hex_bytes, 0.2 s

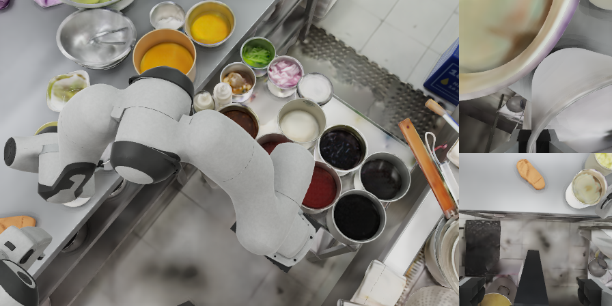R -441 949 20, 1 100 1, 59 -1 81, 78. L -383 1208 333, 49 86 13, -11 -8 99, 3. Camera 1306, 0 96 29, 100 0 0

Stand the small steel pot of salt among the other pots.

8008008008008008000007D68017E280080080099F
